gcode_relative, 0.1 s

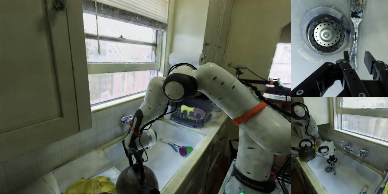R 564 51 -97, 7 -3 -100, 87 -48 8, 32. Camera 13 621 609, 64 -72 -28, -74 -67 3

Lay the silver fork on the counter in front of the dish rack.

G91 G1 X-0.1 Y0.1 Z0.8
